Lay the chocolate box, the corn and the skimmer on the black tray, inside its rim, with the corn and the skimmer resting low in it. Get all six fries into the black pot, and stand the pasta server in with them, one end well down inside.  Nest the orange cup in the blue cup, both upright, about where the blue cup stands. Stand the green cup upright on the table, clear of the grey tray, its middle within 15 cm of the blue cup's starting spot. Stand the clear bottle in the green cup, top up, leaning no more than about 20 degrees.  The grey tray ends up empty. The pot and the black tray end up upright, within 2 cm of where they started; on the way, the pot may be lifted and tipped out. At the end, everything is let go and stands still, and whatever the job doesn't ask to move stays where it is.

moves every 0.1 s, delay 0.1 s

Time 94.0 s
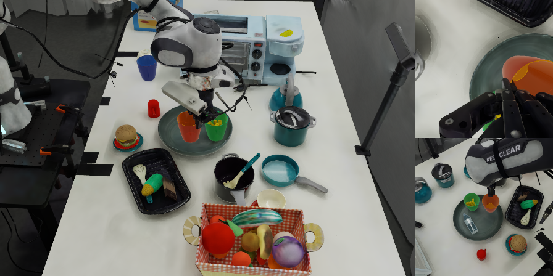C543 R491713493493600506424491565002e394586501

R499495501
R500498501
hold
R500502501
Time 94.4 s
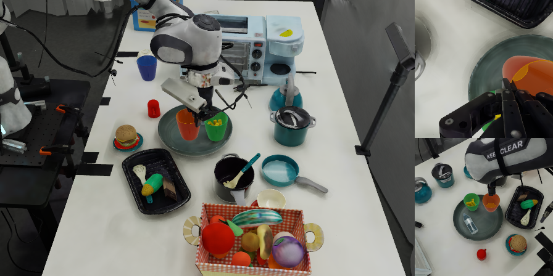C543 R491711493493600506425491565002e393585501

R500502501
R500502501
R501502501
R501501501
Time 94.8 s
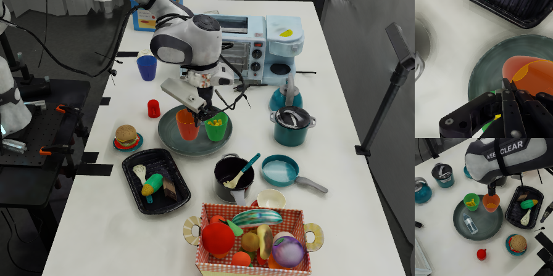C543 R490711493492600506425490565002e393585501

R501501501
R501501501
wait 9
R495499514
R489496528
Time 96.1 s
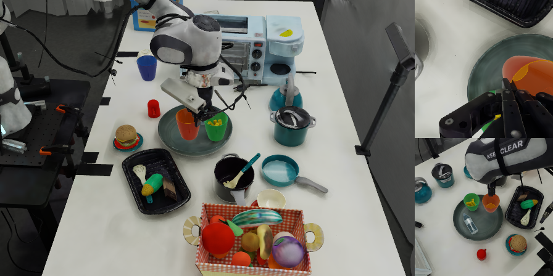C543 R490711493492599507425490566002e393585502

R479493551
R469488567
R462484578
R458481581499501499497
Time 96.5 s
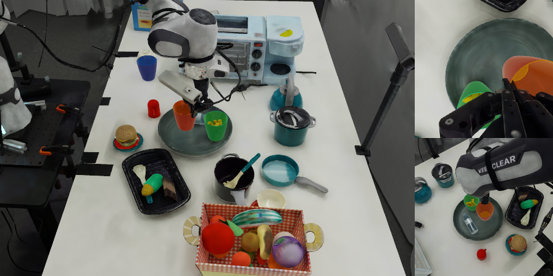C543 R485711511491599508425488565002e390582506

R456481579
R455481575
R456483573
R457483572499501499497
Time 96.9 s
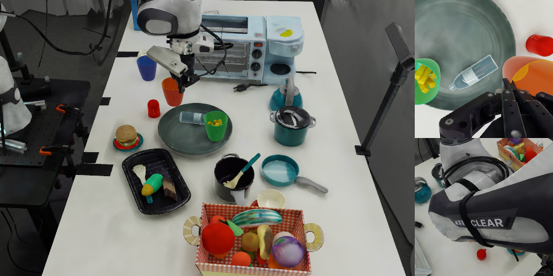C543 R472707540491599508425488565002e382575515

R458484573
R460484573500502499497
R461484573
R462484573
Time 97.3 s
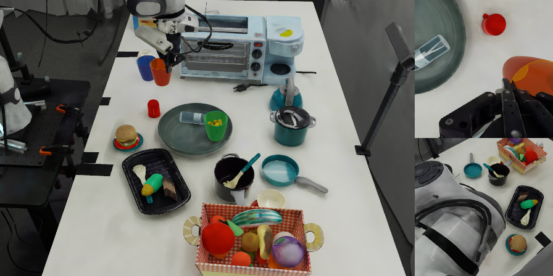C543 R461705562490599509426487565002e376572520

R465486567
R468488562
R475491548
R481494537
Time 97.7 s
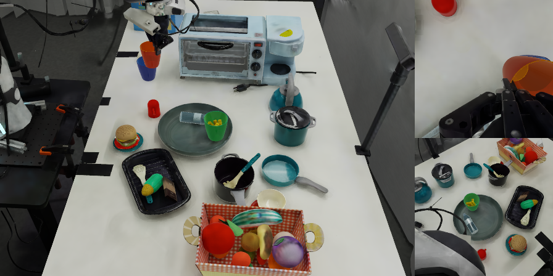C543 R450702584490599509426487566002e373571525

R487501526
R490506521
R495520512
R498532507
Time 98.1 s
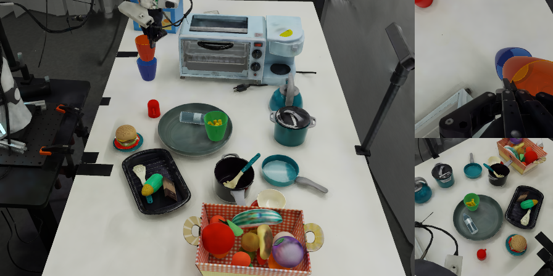C543 R446703591491599510426487566002e373572528

R501542501
R503547499
R504543498
R505537499
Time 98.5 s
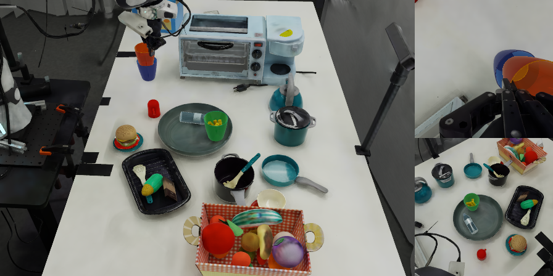C543 R445715592490599510427486567002e379575529

R505524499
R506513499
R507504500
R506501500
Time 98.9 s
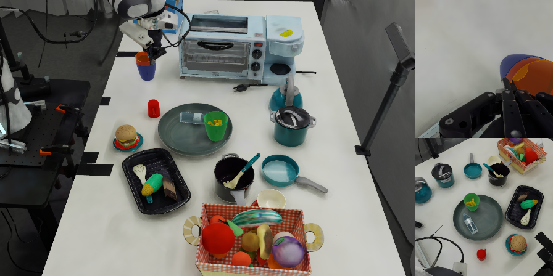C543 R445721592490599510427486567002e383578530

R505501500
R505501500
R505501501498499499525
R504501501499500500525
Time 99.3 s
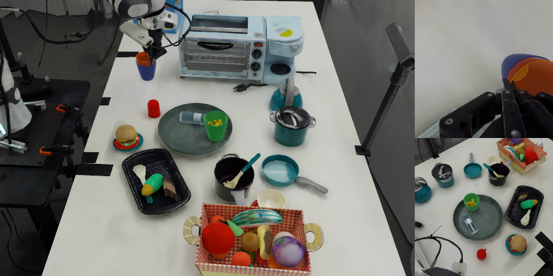C543 R445721592491599509426488567004e383578531

R503501500500500500524
R502501499500500501515
R501500499500500501506
hold
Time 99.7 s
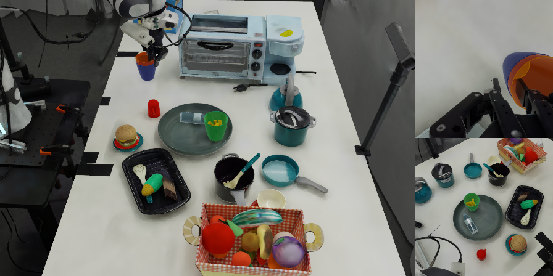C543 R446722592492599509427488567028e383579531

hold
R498499499
R498499499
R498499499
hold
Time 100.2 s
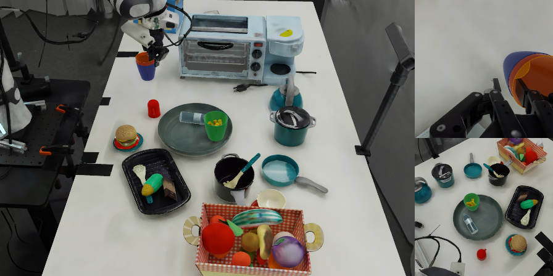C543 R446722592491599509427488567027e383579531

hold
hold
hold
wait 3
R499486500
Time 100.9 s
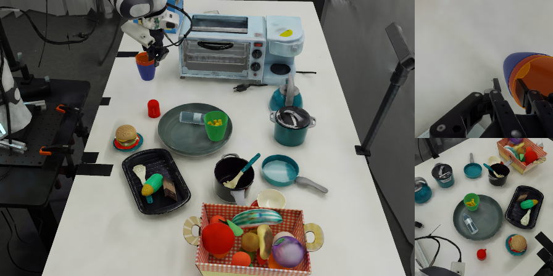C543 R446722592491599509427488567027e383578531

R499473500
R505460490500506501500
R510450481501512503500
R521460459502526508500
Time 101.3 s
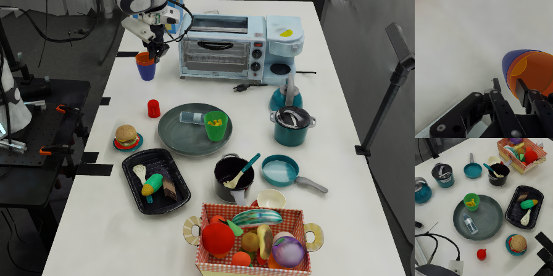C543 R449712589489599509431486571027e380576528

R530473443503538512500
R537488431503546515500
R541497427503550516500
R542500430503551517500
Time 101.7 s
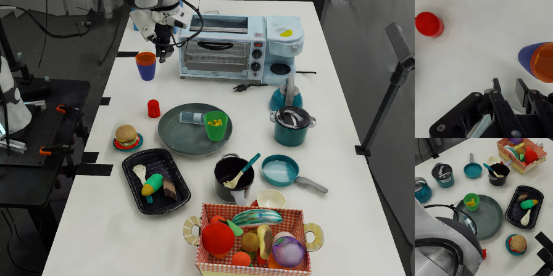C543 R458706570482597516464478591027e379574522

R543502435503552517500
R545503438504552517500
R547503438504552518500
R548504437504552518500
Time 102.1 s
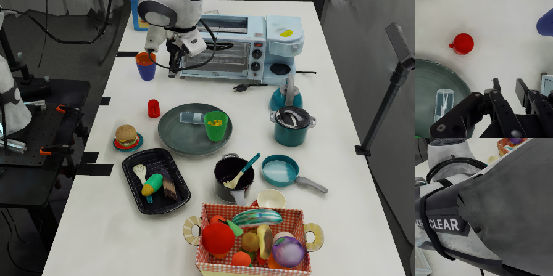C543 R472705544478592532524473593027e386578513

R550505436503553518500
R551512436503553518500
R551519437503553518500
R547524443503548517500
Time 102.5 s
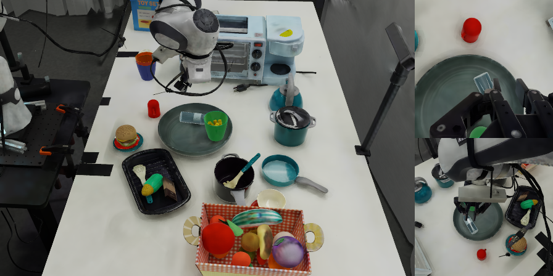C543 R485706523484588545572479567027e393585506

R544527448503544516500
R536524462502535513500
R530520472502527511500
R521513486501517507500
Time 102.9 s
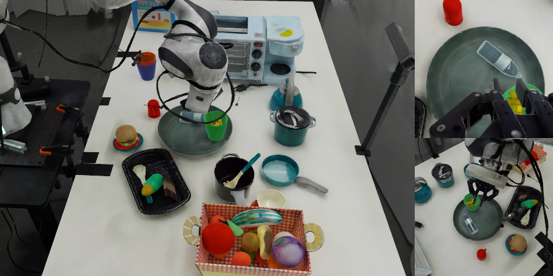C543 R493711510489585551590487541027e399592501

R515508495500511505500
R510505500500507503500
R507504501500505502500
R506504501500504502500
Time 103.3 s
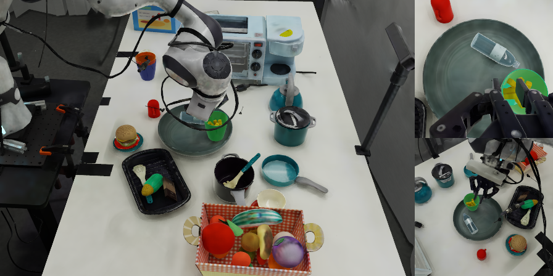C543 R495712509490585553593489536027e401595499

R505505501500504502500
R504505501500503502500
R503505500
R501503500
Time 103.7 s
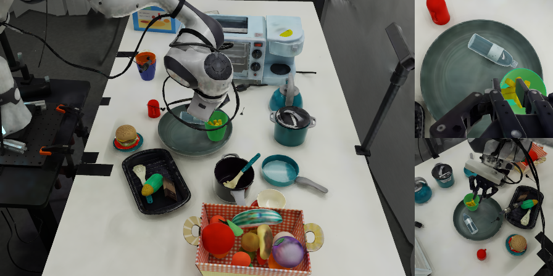C543 R496713509490584553594490533027e402596500

hold
hold
hold
hold
